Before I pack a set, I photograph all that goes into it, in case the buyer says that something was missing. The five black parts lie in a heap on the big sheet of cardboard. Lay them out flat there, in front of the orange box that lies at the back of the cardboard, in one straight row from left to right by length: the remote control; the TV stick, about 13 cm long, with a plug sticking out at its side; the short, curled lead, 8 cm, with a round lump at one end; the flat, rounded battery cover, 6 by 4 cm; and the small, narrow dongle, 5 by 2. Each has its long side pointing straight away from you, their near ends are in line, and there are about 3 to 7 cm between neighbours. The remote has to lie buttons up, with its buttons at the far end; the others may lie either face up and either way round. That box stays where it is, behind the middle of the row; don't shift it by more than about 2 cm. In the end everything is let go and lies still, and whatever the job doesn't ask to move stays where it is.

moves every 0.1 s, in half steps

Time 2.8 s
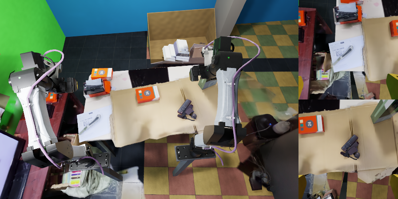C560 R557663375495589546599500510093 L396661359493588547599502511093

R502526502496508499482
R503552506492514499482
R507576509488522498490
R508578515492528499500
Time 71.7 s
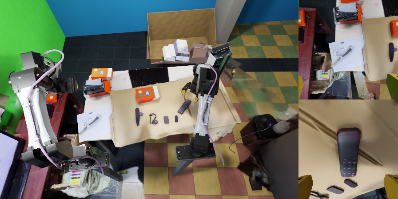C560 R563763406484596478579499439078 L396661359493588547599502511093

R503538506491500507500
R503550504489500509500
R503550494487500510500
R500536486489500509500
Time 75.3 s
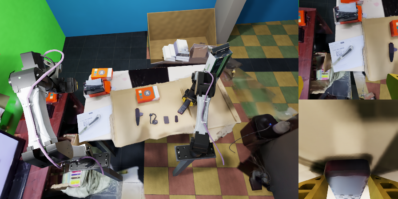C560 R562782403477593471579500438041 L396661359493588547599502511093

R500502500500500500493
R500502500500500500493
R500502500500500500495
R500502500500500500495
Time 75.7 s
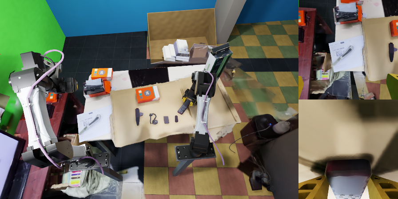C560 R562782403477593471579500438040 L396661359493588547599502511093

R500492500500500500506
R500482500
R500462500
R500442500
R500422500
R500404500
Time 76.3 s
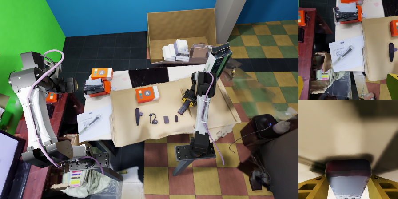C560 R562781402477592469579499439040 L396661359493588547599502511093

R501404506
R503408510
R503420510
R501432504
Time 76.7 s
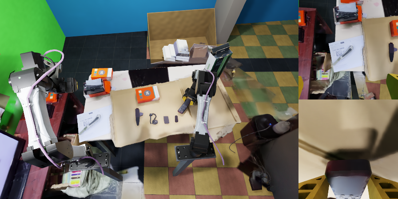C560 R562778403477593471579500439040 L396661359493588547599502511093

R502434502
R501438504
R501450506
R502468502
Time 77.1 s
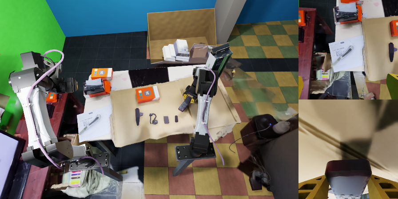C560 R562770404477593471579500439040 L396661359493588547599502511093

R500490498
R501502496
R500506498
R500506500
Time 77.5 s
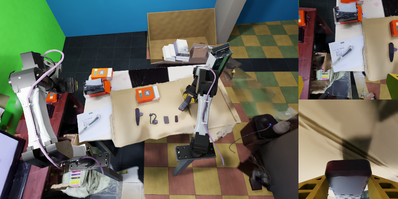C560 R562769403477593470579500439040 L396661359493588547599502511093

R500506500
R500506500
R502506500
R500506500
R500506500
R500506500
R500506500
R485506494500482500500
R467504489500466500500
R452504483502452500500
R444502482502442500500
R447498487504440501500
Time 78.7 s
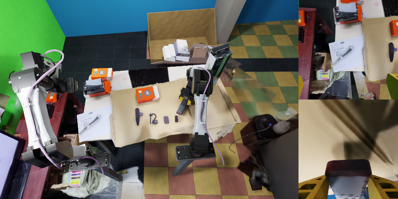C560 R553771398483591463590498456040 L396661359493588547599502511093

R456490498510440501500
R462486501510440501500
R462484501510440501500
R459482507512438502500
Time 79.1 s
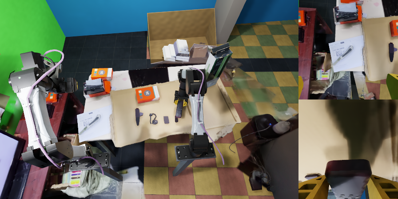C560 R546772395492591459598499480040 L396661359493588547599502511093

R457482506512438502500
R455484506512438502500
R455484506512438502500
R457486506512438502500
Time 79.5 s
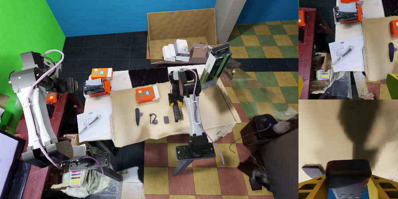C560 R537771391505591458599501513040 L396661359493588547599502511093

R457486508512438504500
R454486510512440504500
R454484510510440503500
R453484508510438503500
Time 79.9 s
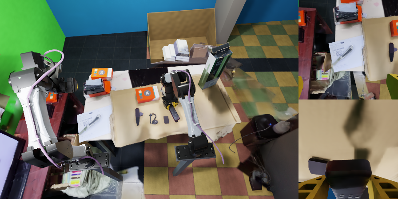C560 R529771388515591462591502541040 L396661359493588547599502511093

R453484508510438503500
R451484507510438503500
R450486509510438503500
R450486509510438503500
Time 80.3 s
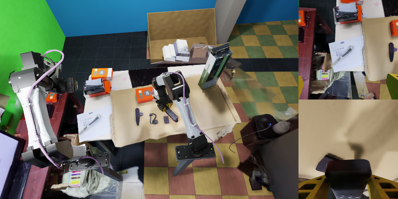C560 R521771385525591467576503565040 L396661359493588547599502511093

R448486509510438503500
R448484509509440505500
R448484511509440505500
R446484511509440505500
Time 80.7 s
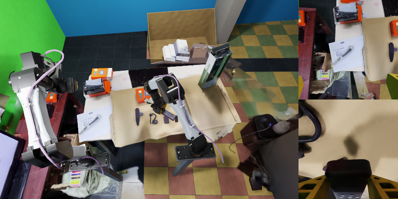C560 R514771382532592475554504584040 L396661359493588547599502511093

R444484511509438505500
R442484510509438505500
R442484510507438505500
R442484512509438505500
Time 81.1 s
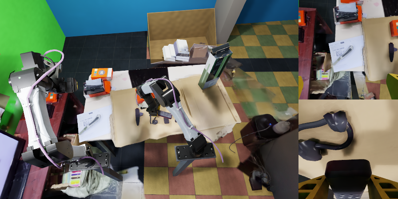C560 R505771379536592485527505596040 L396661359493588547599502511093

R442484512509438505500
R440482512509438505500
R438482512509438505500
R436482512509438505500
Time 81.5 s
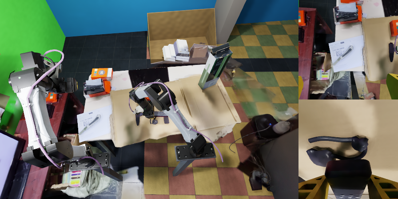C560 R499771377538592494502506600040 L396661359493588547599502511093

R436482512507438505500
R434482511507438507500
R432482511507438507500
R430480513509438507500
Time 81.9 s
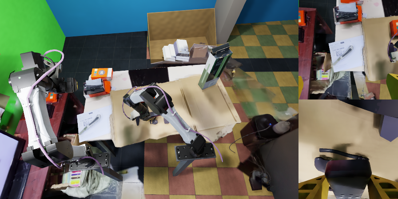C560 R490772374538593505470507595040 L396661359493588547599502511093

R430480513509436507500
R428480512509436507500
R428480510509436507500
R426480510509438507500
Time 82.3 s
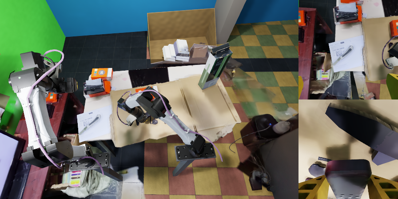C560 R482772371534593514444508582040 L396661359493588547599502511093

R424478510509438509500
R422478510509438509500
R420476511509436509500
R420476509511436510500
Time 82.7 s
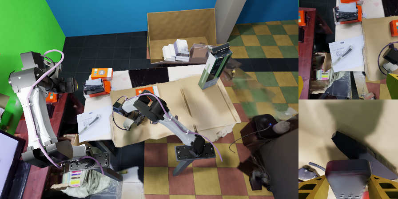C560 R474772369527594522423508563040 L396661359493588547599502511093

R418474509511436510500
R416474509511436510500
R414474509509436511500
R414476509509436511500
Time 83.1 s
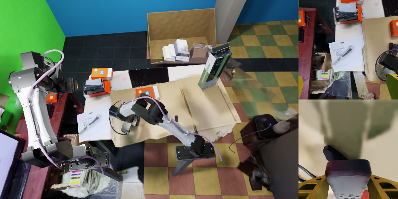C560 R466773366519594527408508537040 L396661359493588547599502511093

R412476508509438511500
R410486508508436513500
R412494506508438513500
R424494510508452515500
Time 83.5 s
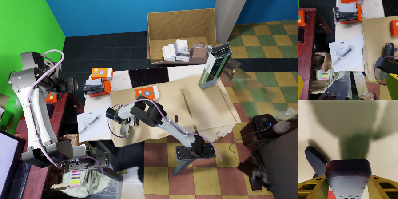C560 R458773365510594532401507510040 L396661359493588547599502511093

R438506512506464513500
R450518511504472513500
R458526509505476511500
R465532507503482508500
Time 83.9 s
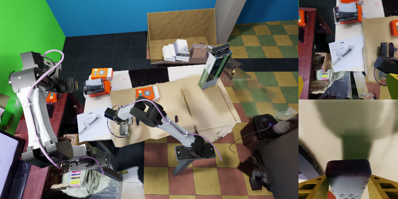C560 R453772366503594534400504499040 L396661359493588547599502511093

R473538504503486506500
R480538501501490504500
R480536501501492506500
R477534503501494506500
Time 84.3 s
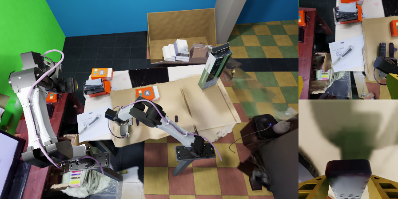C560 R454775366503594534400505496040 L396661359493588547599502511093

R477534503501494506500
R479536503501494506500
R477530505503494508500
R473522506503494508500
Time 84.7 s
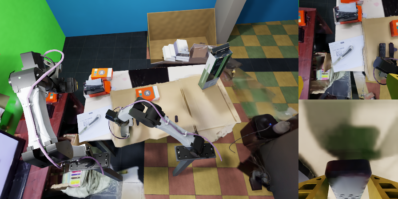C560 R454777365504594534400505496040 L396661359493588547599502511093

R473518506503494508500
R475518505503494508500
R477518505503494506500
R477520505501494506500
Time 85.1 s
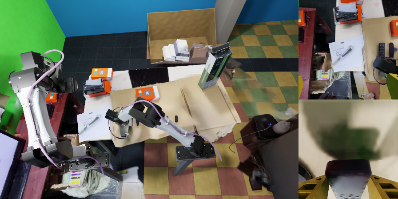C560 R453778366502594534400504495040 L396661359493588547599502511093

R481516504501496506500
R483508504501496506500
R485498504
R490496503
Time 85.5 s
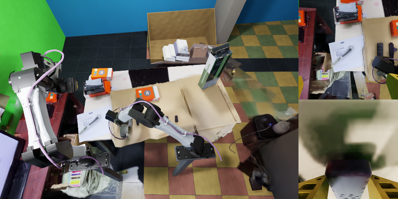C560 R452780366500594534400502494040 L396661359493588547599502511093

R494496501
hold
hold
hold
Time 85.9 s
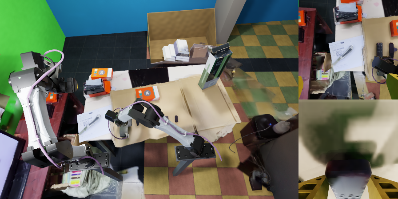C560 R451780366499594535400501493040 L396661359493588547599502511093

hold
R502502500
R502504500
R502504500
R502504500
R502504500
R502504500
R502504500
R504506501
R504506499
R504504499
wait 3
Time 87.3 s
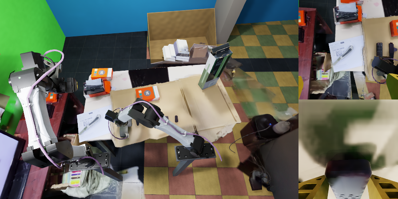C560 R451780366499594535400502493040 L396661359493588547599502511093

R502502500500502500534
R502502500500502500534
R502500500500502500520
hold
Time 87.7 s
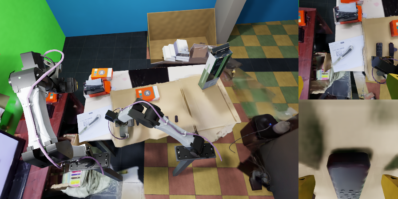C560 R451780366499594535400501493072 L396661359493588547599502511093

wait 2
R500496502
R498492502
R493484505
R489476507
R491466507
R497460504
R504448501
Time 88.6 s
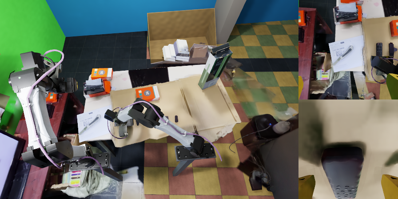C560 R449779367498594535400500493072 L396661359493588547599502511093

R502432502
R501410504498510500521
R499386506498520502521
R509376507497534504511
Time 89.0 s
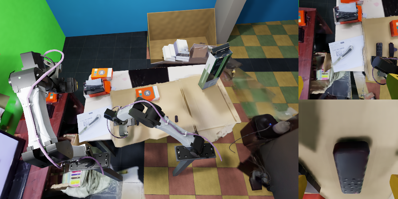C560 R452776366502594533400504496092 L396661359493588547599502511093

R521376511497546506500
R547394508496554503500
R566414507494558501500
R582432509492560501500
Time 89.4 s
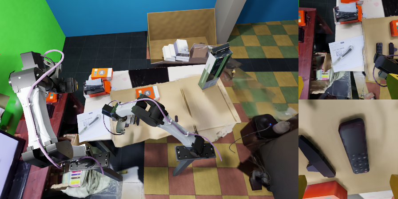C560 R453765366506595531401501516092 L396661359493588547599502511093

R594446509490562501500
R598452505490562501500
R593454502492560503500
R587450500491560505500
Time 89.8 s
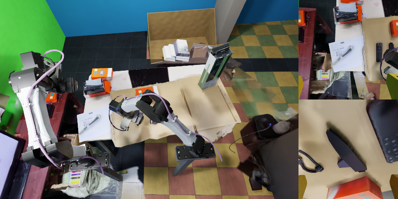C560 R468762368516596524412503547092 L396661359493588547599502511093

R583450501493560507500
R581450501493560507500
R583452501493560507500
R583454499493560507500
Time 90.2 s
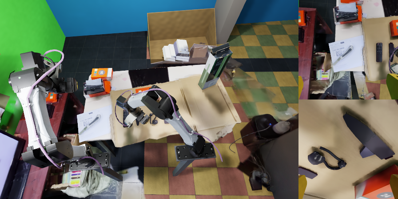C560 R480760369519597517428502570092 L396661359493588547599502511093

R583454497493560509500
R583454497495560509500
R581456497495558509500
R577456498497558510500
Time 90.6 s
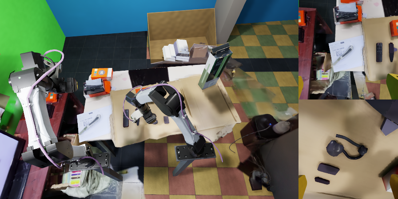C560 R493757369521597509451503587092 L396661359493588547599502511093

R575458500496558512500
R573460500498558512500
R572462502498558512500
R570462501500558514500
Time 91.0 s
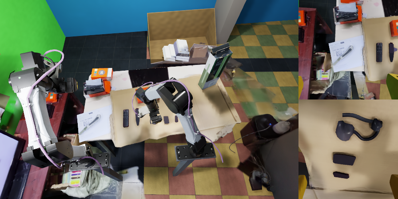C560 R505755369520598501477504597092 L396661359493588547599502511093

R566464503502558514500
R566464503504558515500
R564464507506558515500
R564466507506556515500
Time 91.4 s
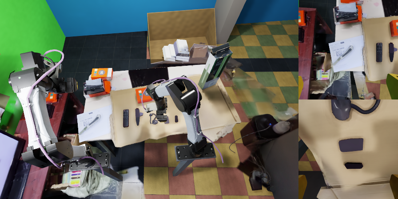C560 R517753369516599496505503600092 L396661359493588547599502511093

R564466507506556515500
R564468507506556513500
R564468507506556513500
R566468505508556513500
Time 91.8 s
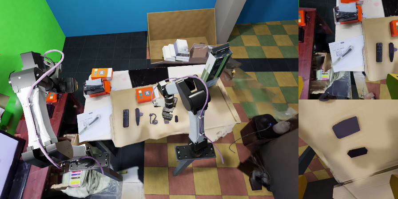C560 R528751371511599494533502594092 L396661359493588547599502511093

R566468505508556513500
R566468505511556512500
R564470507511554512500
R540474503509538509500
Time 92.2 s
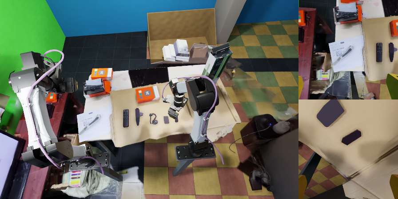C560 R539749371507600494557501582092 L396661359493588547599502511093

R536476503509534509500
R532476502509532509500
R536476501509534509500
R530476504509528507500
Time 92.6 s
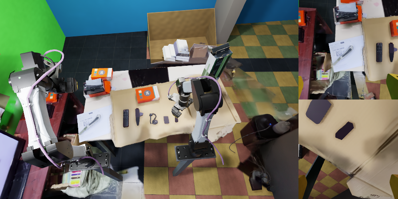C560 R545749372504600494569501572092 L396661359493588547599502511093

R522476503509522505500
R516478502507520505500
R518478500507520505500
R520478501507520505500
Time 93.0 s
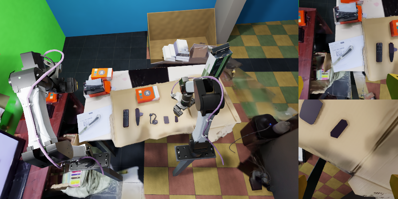C560 R548748372503600495575501566092 L396661359493588547599502511093

R520478501509518505500
R518478500509518505500
R516478502507516505500
R510478503507510505500
